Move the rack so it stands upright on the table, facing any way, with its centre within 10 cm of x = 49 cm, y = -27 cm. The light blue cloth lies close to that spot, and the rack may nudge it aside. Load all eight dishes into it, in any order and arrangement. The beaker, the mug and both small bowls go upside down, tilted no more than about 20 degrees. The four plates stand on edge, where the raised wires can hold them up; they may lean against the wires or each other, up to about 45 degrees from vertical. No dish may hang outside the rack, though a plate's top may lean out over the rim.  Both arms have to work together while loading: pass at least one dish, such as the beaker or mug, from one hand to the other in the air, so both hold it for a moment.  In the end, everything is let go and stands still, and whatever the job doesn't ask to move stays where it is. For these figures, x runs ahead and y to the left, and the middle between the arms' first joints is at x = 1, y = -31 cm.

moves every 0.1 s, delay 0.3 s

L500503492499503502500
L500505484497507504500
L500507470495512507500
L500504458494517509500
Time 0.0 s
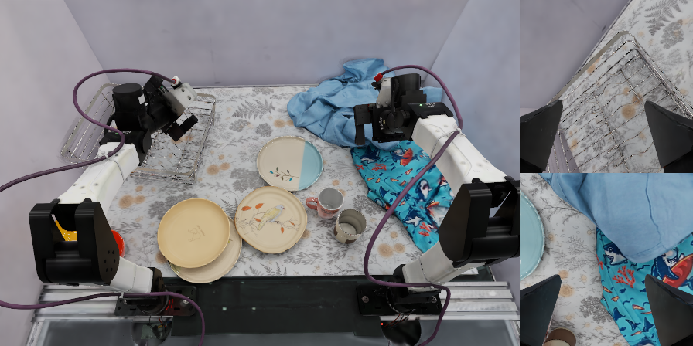C559 R574671383493579560599500512091 L439654398536537585563557448092

L501498461497516508500
L504498457496517508460
L505503454495518509460
L505506455493517508460
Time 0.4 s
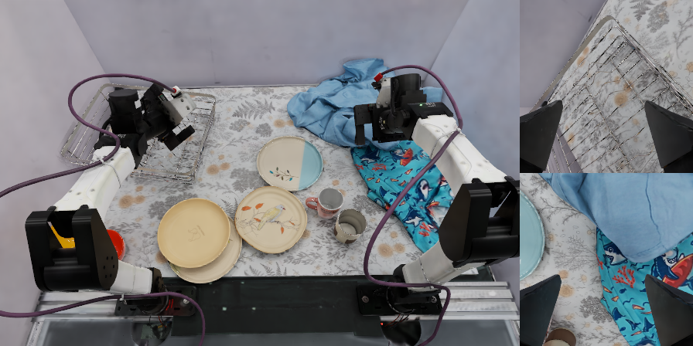C559 R574671383493579560599500512091 L438657390541545579554558439092

L504506451493518508481
L505506449492520508486
L505506453493519507495
L506507450492520508500
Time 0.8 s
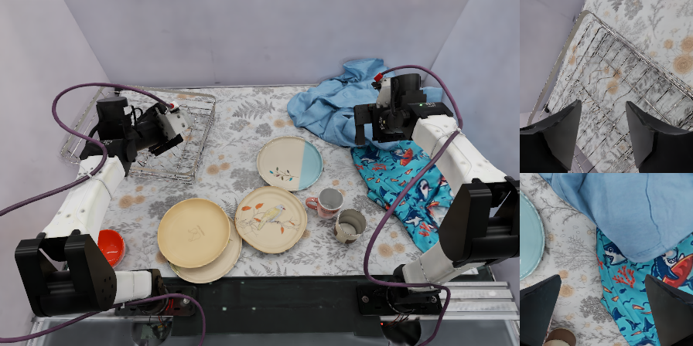C559 R574671383493579560599500512091 L437657380546552572542559431045

L507506450493521508500
L507503458494519507500
L507503462495519507500
L507504468495519506500
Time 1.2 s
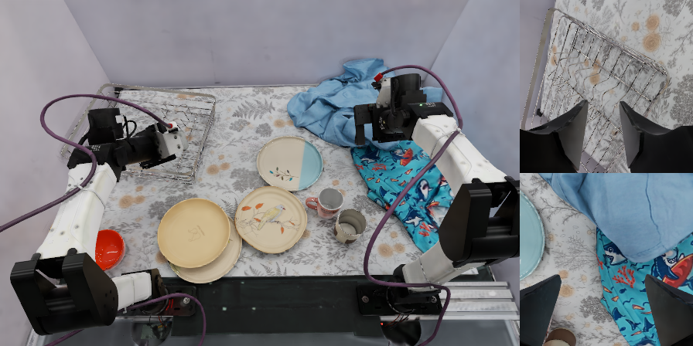C559 R574671383493579560599500512091 L437661366551563559524555420036

L506504473496518506500
L506505481496516504500
L507505489497513503500
L506506495497511502500
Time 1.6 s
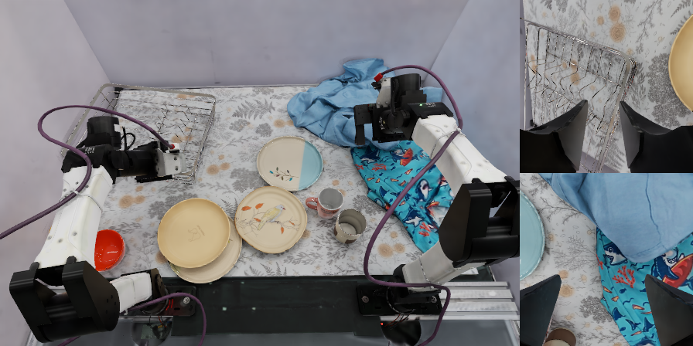C559 R574671383493579560599500512091 L437664357553570547508551415036

L505505498498509501500
L504504499498508501500
L504503500499507502500
L504503500499507502500
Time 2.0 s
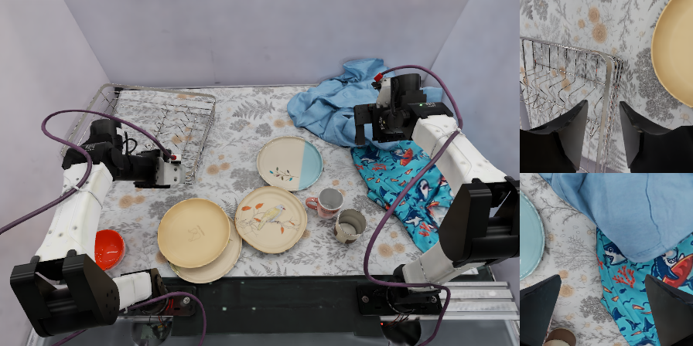C559 R574671383493579560599500512091 L438668354554575538496548412036

L504502500499506502500
L504500499499505501500
L504498499499504501500
L503496498499503500500
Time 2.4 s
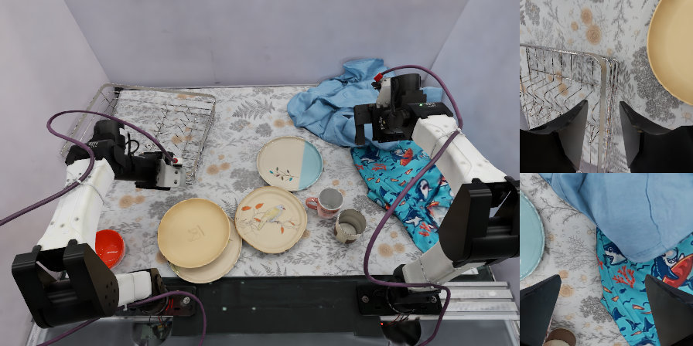C559 R574671383493579560599500512091 L438670354555576535491547412036

L503496498
L503495498
L503495499
L503495499
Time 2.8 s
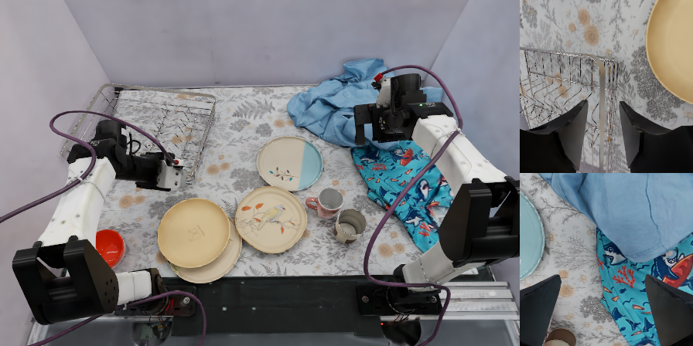C559 R574671383493579560599500512091 L438671354555577533489546412036

L503497499
L502499498
hold
hold
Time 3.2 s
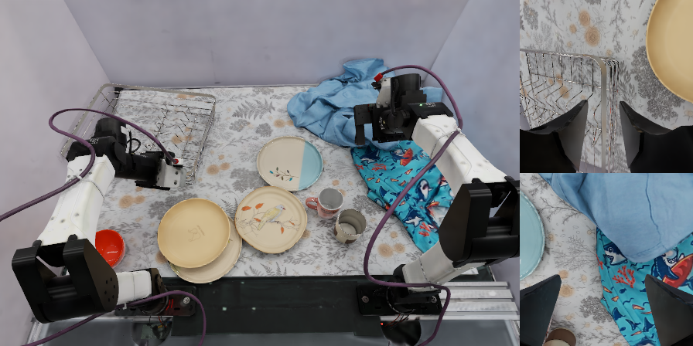C559 R574671383493579560599500512091 L438670355555577533487546412036

hold
hold
hold
R495504499499502504500 L501509507
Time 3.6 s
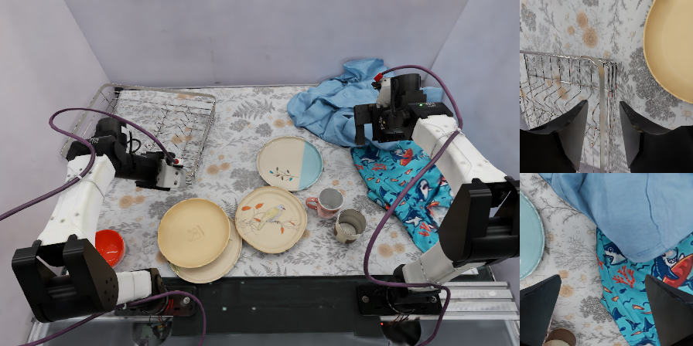C559 R574671383493579560599500512091 L438670354555577531487545412036

R490508498498503508500 L501519513501501500500
R482516497496506514500 L502527517
R475520497496508520500 L503533518
R470523499496510523460 L503531515
R466523501496510526460 L502526514
R464521504497511527460 L500517510
R462519505497511528472 L500511505
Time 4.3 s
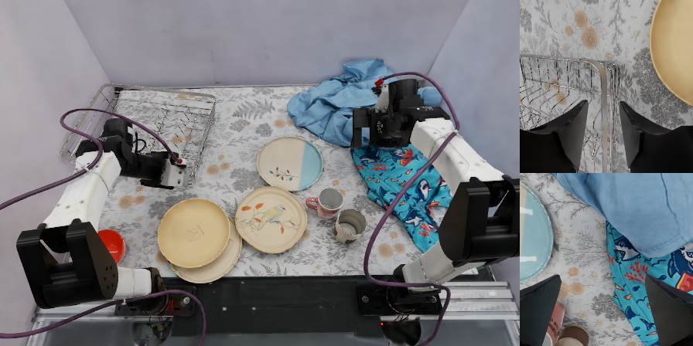C559 R571676380488582557599511506086 L439677358556577530486545412036

R464517505498510526477 L500507501
R467513506499509524489 L500507498
R471509507500508521500 L500508497
R478502508501505515500 L500508496
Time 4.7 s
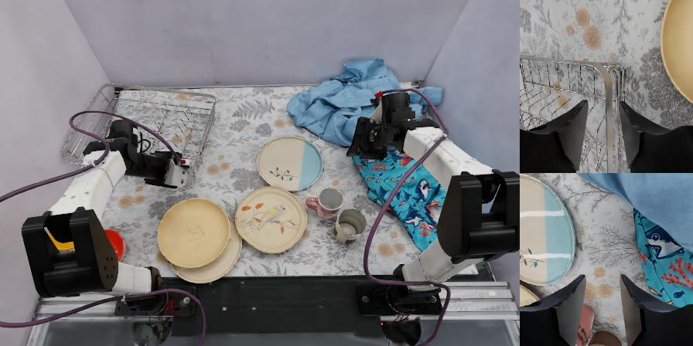C559 R562685378474581552593535492027 L439680362556577532485547413036

R481501508502504513500 L500507496498498500465
R483501507502503512500 L500504498499498500465
R484503505501503511500 L500501500500499500477
R485504504500503510500 L499499501501499501493
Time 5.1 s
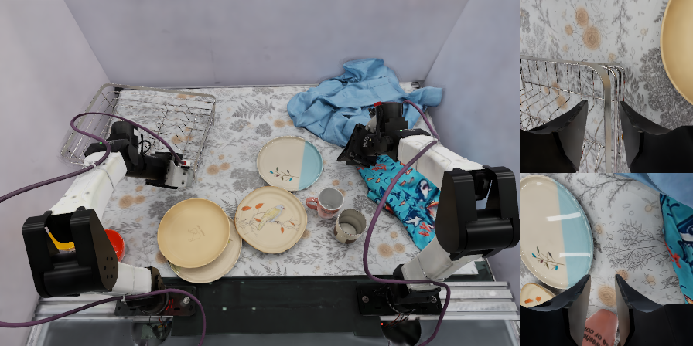C559 R556689378466578553587548485026 L439682361556577531485546412024

R486503505501503509500 L499499500501499501493
R486503505501502509500 L499499500501499501493
R486503504501502509500
R489501505501501507500
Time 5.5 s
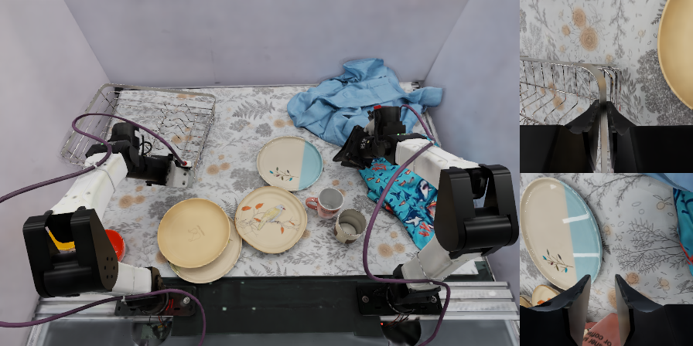C559 R554691378463576553583553481026 L440682361556577531486546412008

R491499504502500505500
R493497505502500504500
R494497504502499503500
R494498503502499503500
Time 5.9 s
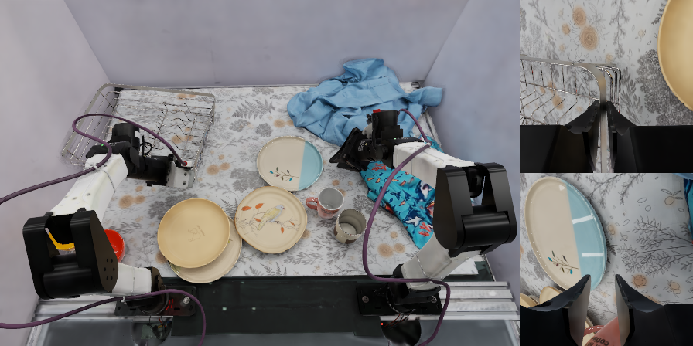C559 R552692378460575553579557478026 L439682361555577532487546412008

R495498503502499502500
R495499502
R497500502
R498500501
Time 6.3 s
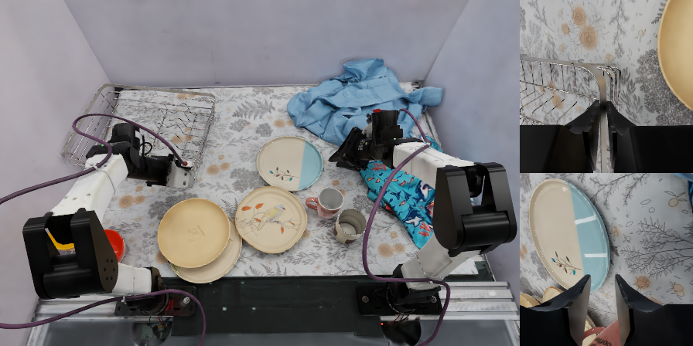C559 R551692378459574554578559479026 L439682361555577532487546412008

hold
hold
hold
L507497504500498500493
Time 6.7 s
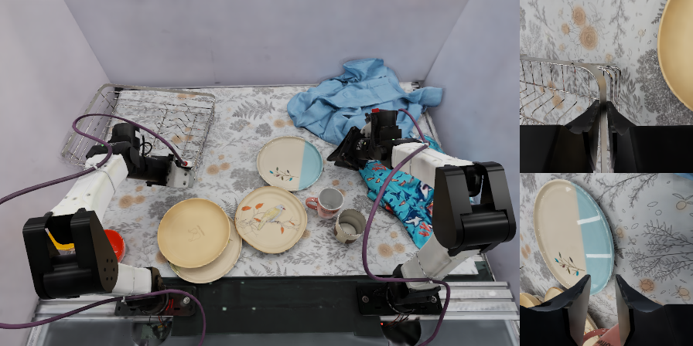C559 R550692379458572555577560480026 L439682361555577532487546412008

L515494507500496500493
L526493512501493499493
L534492516501490498493
L539492522502487497493
L541492527503485497493
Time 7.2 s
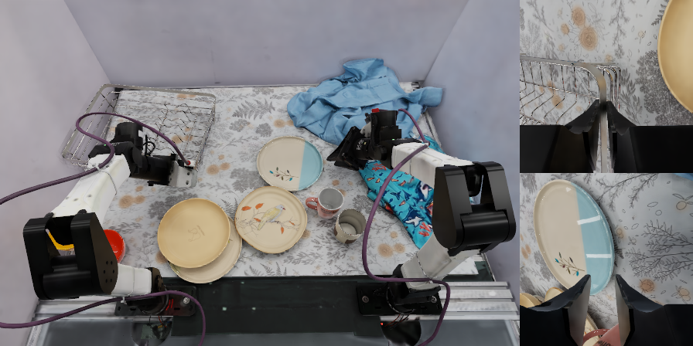C559 R550692379458572555577560480026 L441682361553579532487544411008

L541492532504483497494
L540492537505482497494
L539491543506481497494
L539491546506481497494
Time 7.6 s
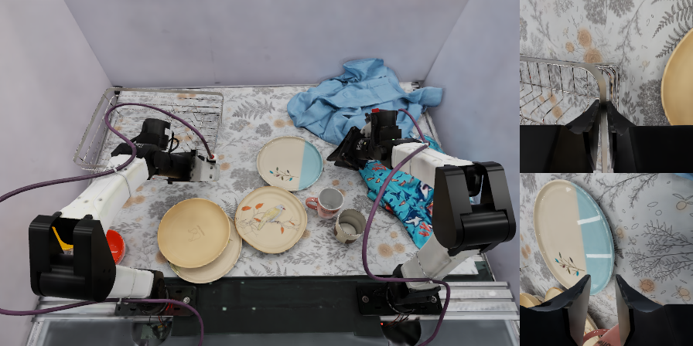C559 R550692379458572555577560480026 L453682362549580534494542409007

L539491548506481496494
L539491548506481496494
L539491548506481496494
L539490548506481496494
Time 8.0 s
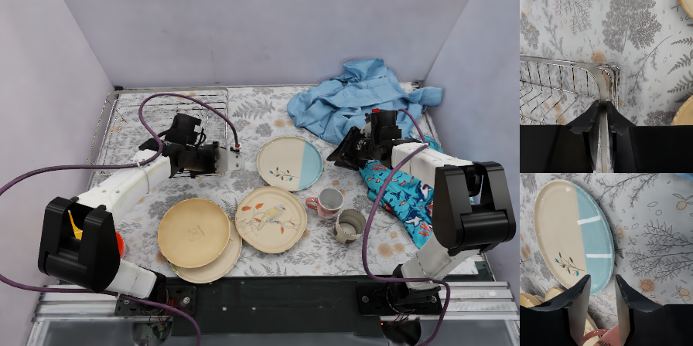C559 R550692379458572555577560480026 L465682369543581540505542409007

L539490548506481496494
L538490549506481496494
L537490550506481496494
L536490549506481496494
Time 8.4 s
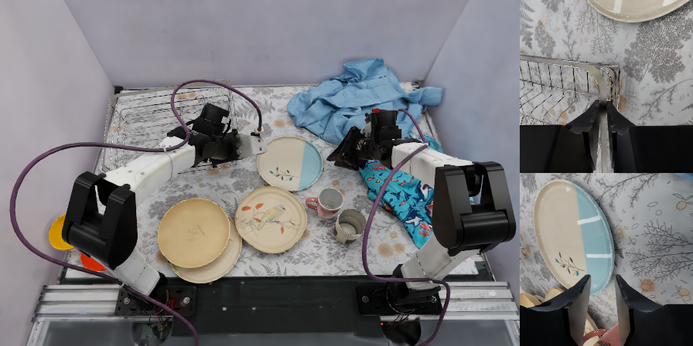C559 R550692379458572555577560480026 L476682378536581546518543411007

L535489548506481496493
L534489547506482496493
L524489537505486497493
L521490535505486497493
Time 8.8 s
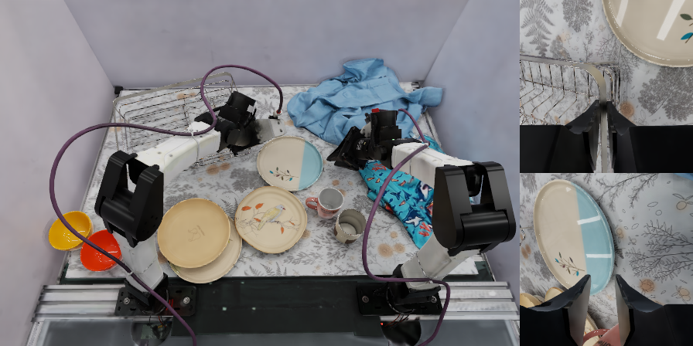C559 R550692379458572555577560480026 L486682389529580552530544415008

L518490532505487497493
L518490534506487497493
L515490528506490497493
L512492525506491498493
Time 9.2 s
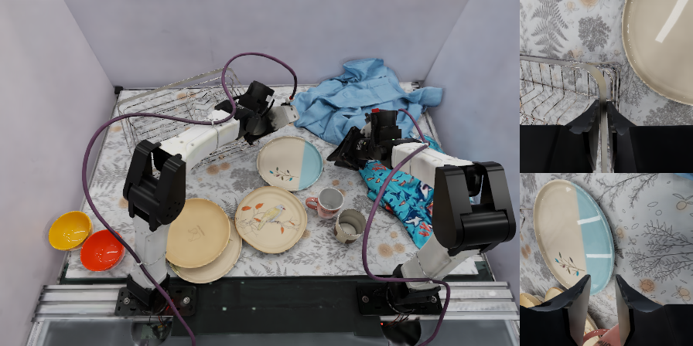C559 R550692379458572555577560480026 L494682398523581554540543419008

L511492524506491498493
L511493525506491498493
L511494524506492498493
L509494522506493498493
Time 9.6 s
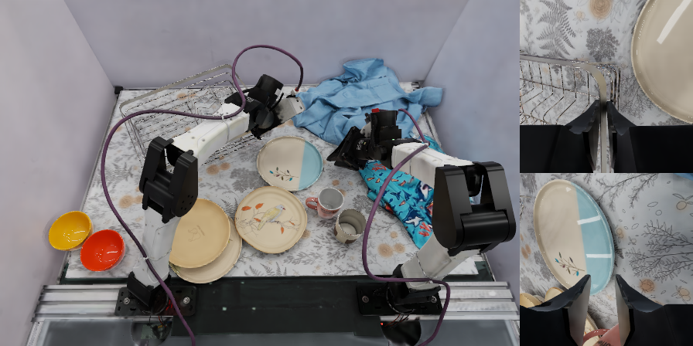C559 R550692379458572555577560480026 L497682403520581556545543422008

L509495521506493498493
L509496521506493498493
L509496521506493498493
L508496519507494498493
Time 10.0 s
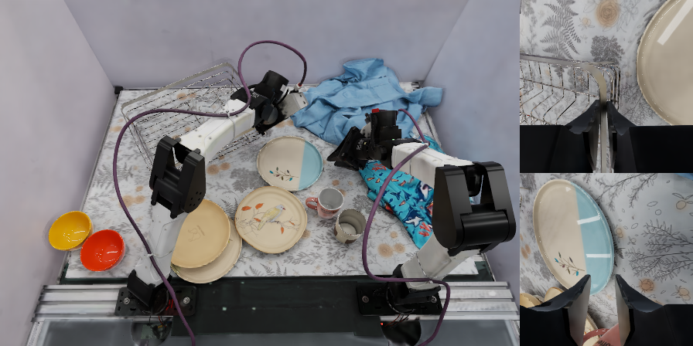C559 R550692379458573555577560480026 L499682405518581557548543423008

L506496516506495498493
L505496514506496498493
L505496514506496498493
L505496514506496498493
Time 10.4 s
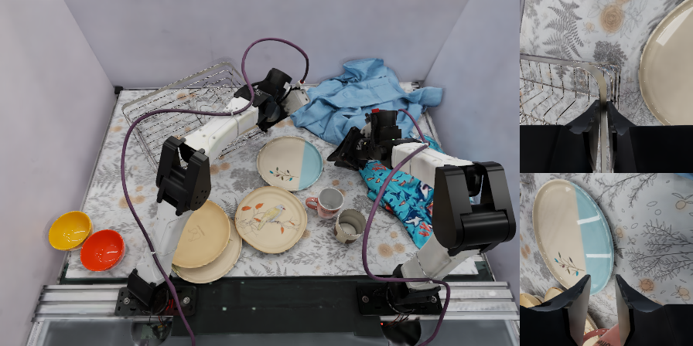C559 R550692379458573555577560480026 L500682407516580557549543425008

L505496514506496498493
L504496513506496498493
L503496511505497498493
L503496509505498498493
L502497508504498499493
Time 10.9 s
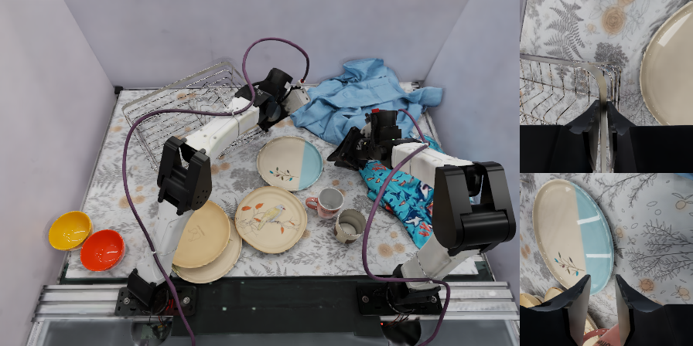C559 R550692379458573555577560480026 L501682408516580558551544426008

L502497506503499499493
L501497504
L501497502
L501497501
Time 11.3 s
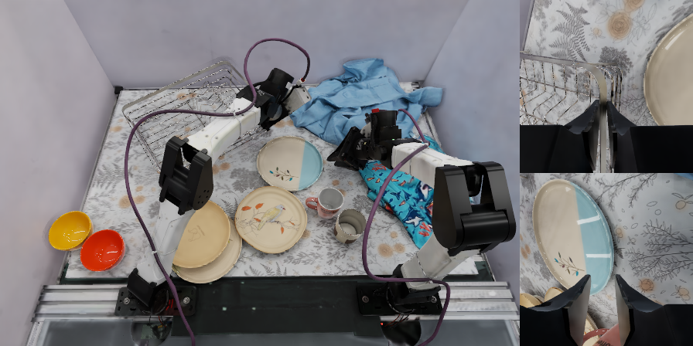C559 R550692379458573555577560480026 L501682410515578561552547428008

L501497500
L501497500
L501497500
L501497500
L501497500
L501497500
L501497500
L501497500
L501497500
L501497500500500499523
L500497500500500499523
L500498500500500499521
L496509492496501502500
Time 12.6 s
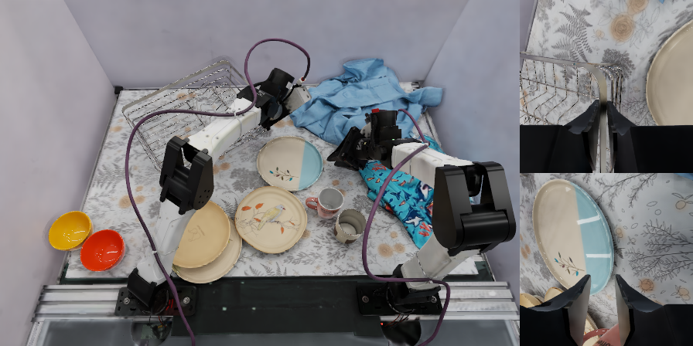C559 R550692379458573555577560480026 L501682411515577562552547429009

L492516487493501504500
L492517487493501504500
L493514488493501504500
L494508490495501503500
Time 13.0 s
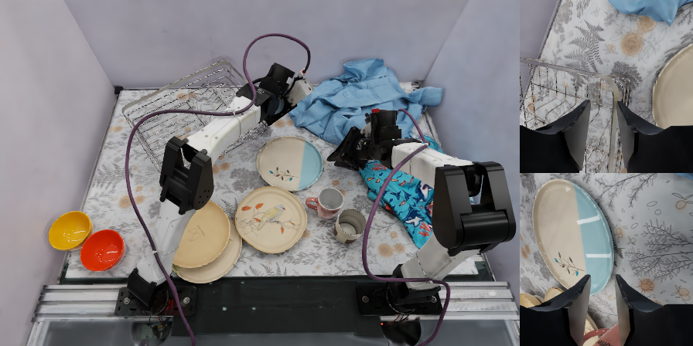C559 R550692379458573555577560480026 L503678414518572567555549433030

L497502494497501501500
R496510502 L502489492
R492521504 L507477489
R487530506499500501500 L511463485502502500500
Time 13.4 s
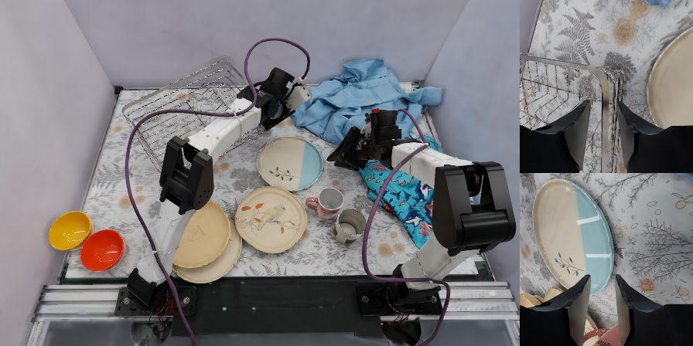C559 R550692379458573555577560480026 L501682411515577563553547430030

R485538506 L517449483506503499500
R488536506 L520448475513506500500
R490527506 L518451469518507502500
R494516507 L512463477517506503500
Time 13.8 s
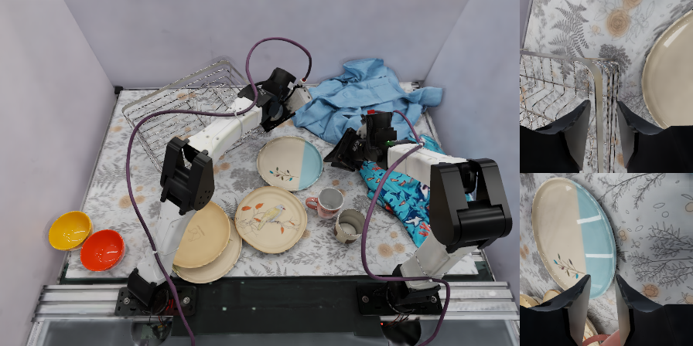C559 R547695379457573554578560481026 L502680408514579560551546428030

R497510506502502500500 L515468481520506502540
R500509504 L516474484521506502540
R501510502 L512484479520505504529
R501510501 L515479476521506504500
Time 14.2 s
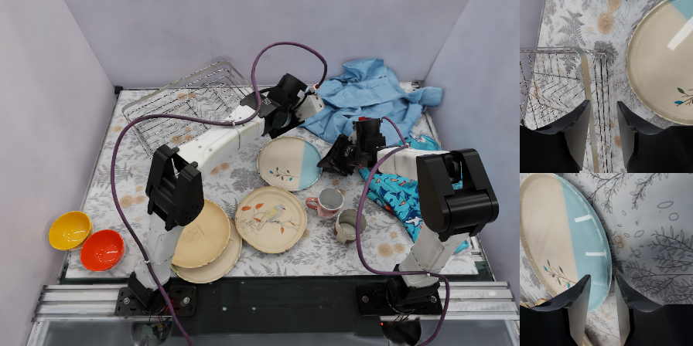C559 R544702380457573553577560480026 L509667395519572567544555429041

R501511500 L520472474523507502500
R501510499 L519471474523506502500
R501506499499501500482 L518472472523505503500
R500501500500500500482 L519474472523504503500
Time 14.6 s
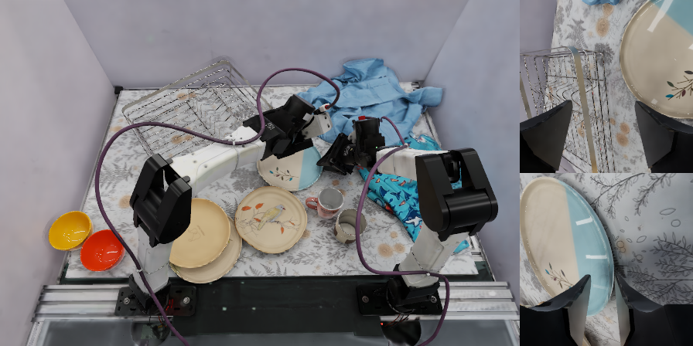C559 R544702381458572555577560480026 L510668385520566573535564432070

R500500501500500500488 L518477472522504503500
L519479471522503504500
R499501500 L520478471522503504500
L520478472522502503500
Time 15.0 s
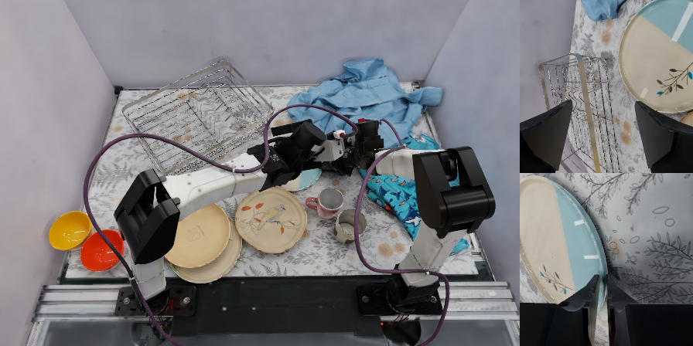C559 R544704381458573554577560479007 L516664373525554580526576441070

R498502501 L522479472521502503500
R497503501 L524480472521501503500
R496504501 L524481475520500503500
R497503500 L517486483516499502500
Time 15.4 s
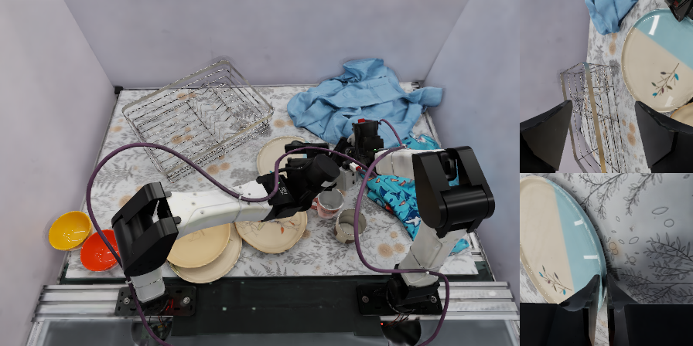C559 R544704381458573554577560479007 L524662359529541586515587453070

R498502500 L515495487514498503500
R498503500 L513503491512498505500
R498503500 L514507491510498505500
R498503499 L514508491509498505500
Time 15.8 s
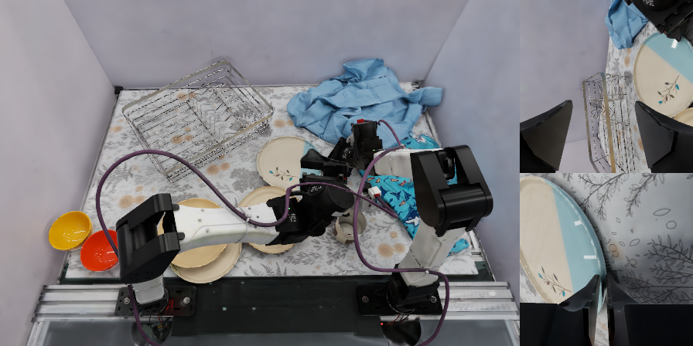C559 R544705381458573554577560479007 L531655350534528590512593467070

R498503499 L513507491508498504500
R498503499 L510506494507498504500
R499504498 L509506495506498503500
R499504498 L508506495506498503500
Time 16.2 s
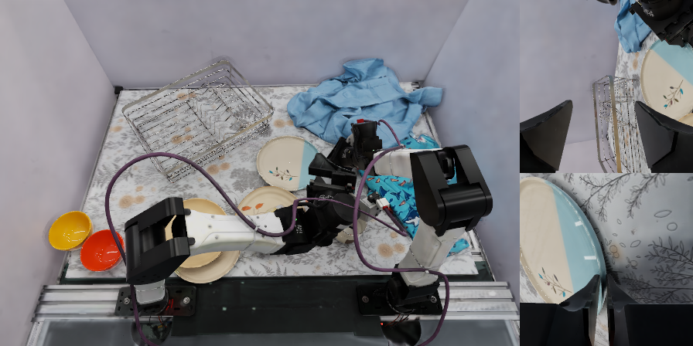C559 R544705381458573555577560479007 L534655348534522591509596473070

R500504497 L509507495505498503500
R500504497 L510509495505498503500
R500504497 L508510497504498503500
R500504497 L506509499503498502500
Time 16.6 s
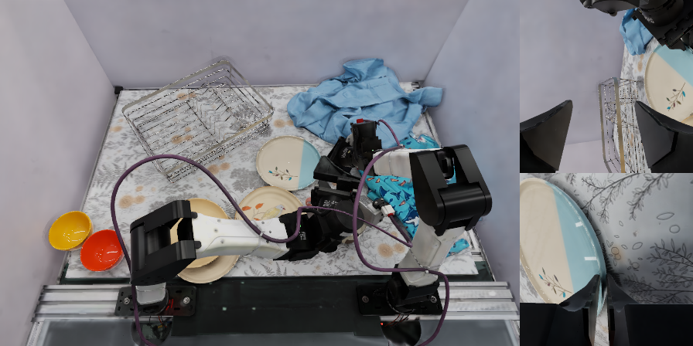C559 R543705382458572555577561480007 L537654346534518592507597478070

R500504497499500500493 L504507500502498501500
R500504497499500500493 L503506501502498501500
R500504497499500500494 L503507500502498501500
R501504496 L503507500502498501500
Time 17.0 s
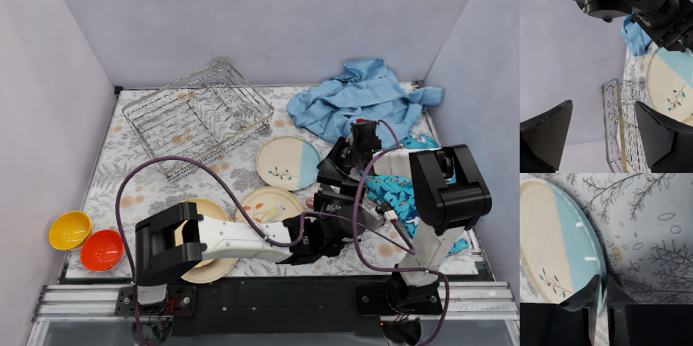C559 R543705382458572555577561480007 L538655345534517592506598480070

R501504496 L503507500
R501504496 L503506500
R501503496 L502502500
R501504496 L501498500
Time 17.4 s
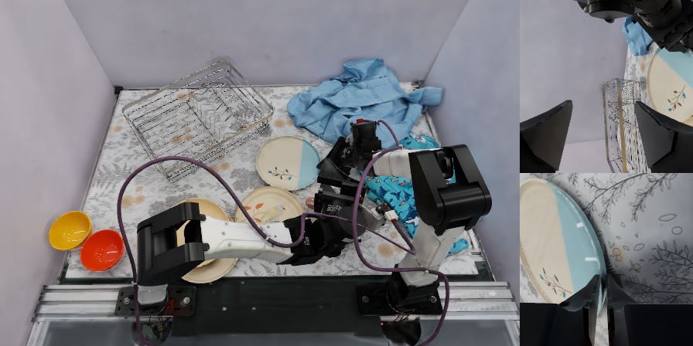C559 R543705382457571556577561480007 L538656345533516593506598481070

R501504496 L501496500
R501503496 L501497500
R501503496 L501497500
R501503496 L501497500
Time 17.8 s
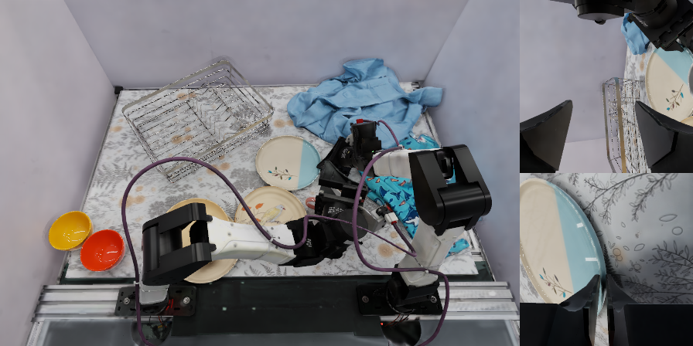C559 R543705382457571556577561480007 L538657345532516593504598482070

R501503496 L501497500
R501503496 L501497500
R501503496 L501498500
R501503496
R501503496
R501503496
R501503496
R501503496
